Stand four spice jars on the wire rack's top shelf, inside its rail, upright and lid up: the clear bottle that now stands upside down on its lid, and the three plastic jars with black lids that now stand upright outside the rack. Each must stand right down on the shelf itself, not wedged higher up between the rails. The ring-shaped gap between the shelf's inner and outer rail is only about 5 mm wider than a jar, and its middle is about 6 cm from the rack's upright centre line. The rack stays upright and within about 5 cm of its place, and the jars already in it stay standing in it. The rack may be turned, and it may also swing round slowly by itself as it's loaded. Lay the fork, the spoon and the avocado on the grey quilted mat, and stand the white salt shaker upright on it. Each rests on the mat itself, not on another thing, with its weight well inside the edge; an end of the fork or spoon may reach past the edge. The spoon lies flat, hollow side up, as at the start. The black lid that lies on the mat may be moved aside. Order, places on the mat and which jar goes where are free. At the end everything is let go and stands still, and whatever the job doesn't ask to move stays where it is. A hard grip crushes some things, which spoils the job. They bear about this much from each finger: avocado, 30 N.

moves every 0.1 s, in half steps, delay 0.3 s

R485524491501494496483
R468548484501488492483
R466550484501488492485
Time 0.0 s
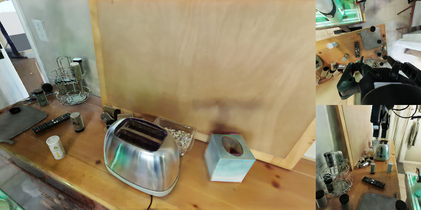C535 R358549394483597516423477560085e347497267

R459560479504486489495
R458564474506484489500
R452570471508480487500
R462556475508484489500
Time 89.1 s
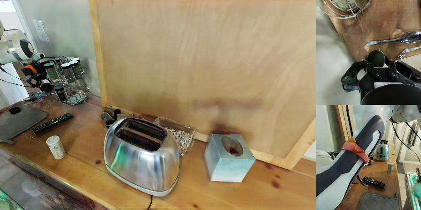C535 R330629475510599510428514432061e359517364

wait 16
R500500498500500500505
R500500498500500500505
hold
hold
hold
hold
hold
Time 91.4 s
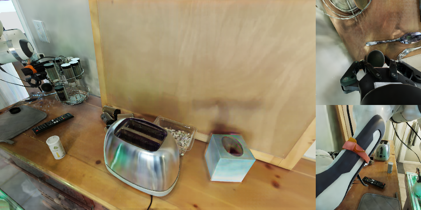C535 R330629475511599510428514432065e359517364

hold
hold
hold
R500502500500500500494
R500500500500500500494
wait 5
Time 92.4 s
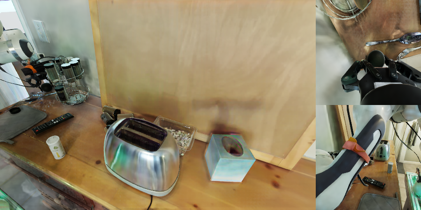C535 R330628475511599510428514432060e359516363

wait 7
R496474497
R495446495
R494428477500506500500
R491416458500512502500
R494436430500524502500
R498460406498534502500
R503482415498530500500
R506494410498532500500
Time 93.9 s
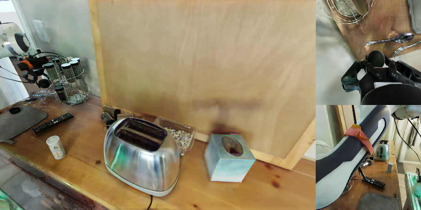C535 R329618471511599510424515437060e359511358

R507496406500536502500
R504496409502536502500
R507494406504538503500
R511492404504540503500
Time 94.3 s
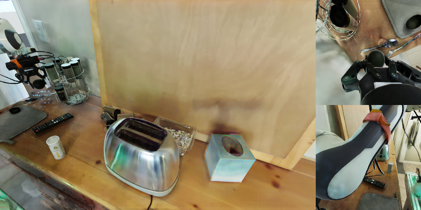C535 R330617459513599506416514448060e359505351

R511492413504538503500
R518490412506540501500
R522490412506542501500
R523492419506538501500
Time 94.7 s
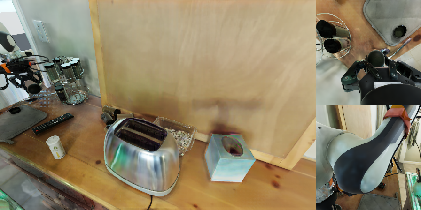C535 R332617444514599502407514467060e359498341

R528490420506538503500
R534490421506540503500
R535490427506538501500
R541490428506538501500
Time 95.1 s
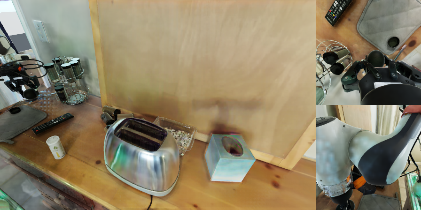C535 R337618431515599499402515486060e359494332

R544492426508540501500
R542492432508538501500
R546496433508538501500
R543500439506536501500
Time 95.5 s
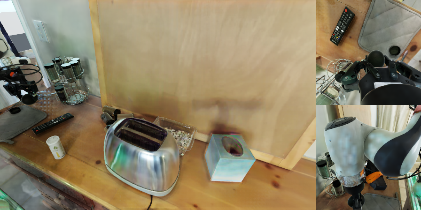C535 R344618418515599496401515505060e359491322

R538502446506532501500
R529500462506524499500
R515510482508516499500
R504516499508510501500
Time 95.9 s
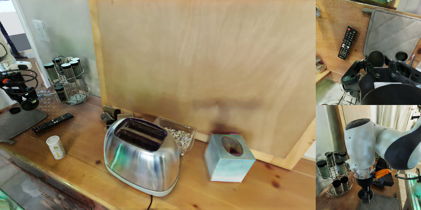C535 R350619409514599494403515521060e359489315

R499522506506506501500
R498522512506504501500
R497520516
R497514520
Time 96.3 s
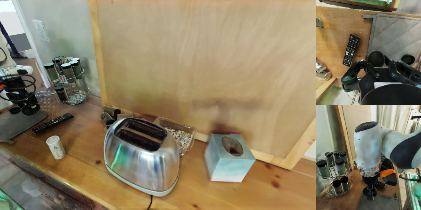C535 R353622404514599494405515527060e359488311

R497514520
R498516522
R498520522
R498518524
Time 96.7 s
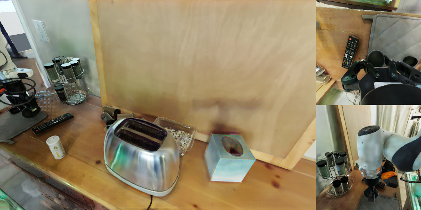C535 R352624403514599495405514528060e359488312

R500514524
R500508524
R500504524
R500502524
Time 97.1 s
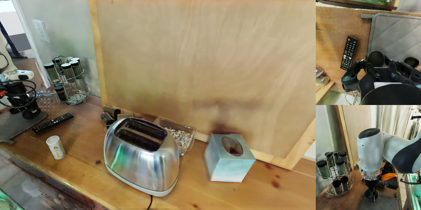C535 R352626403513599495405514528060e359489313

R500502524
R500502522
R499500518
R498500514
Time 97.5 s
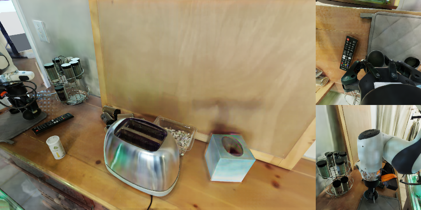C535 R352627404513599496405514528060e360489314

R496498509
R497498504
hold
hold
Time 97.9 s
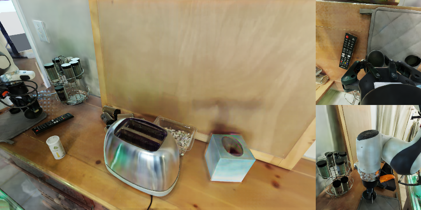C535 R353627406514599497405514528060e360489315

R501498496
R501498496
R501498496
R501498496
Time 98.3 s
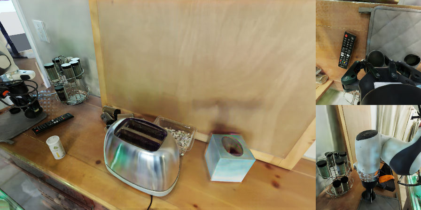C535 R352627406514599497405514528060e360489316

R503498496
R503498496
R503498496
R501498496
R501498496
R501498496
hold
R500498498498500500516
R500498498500500500516
R500498500500500500514
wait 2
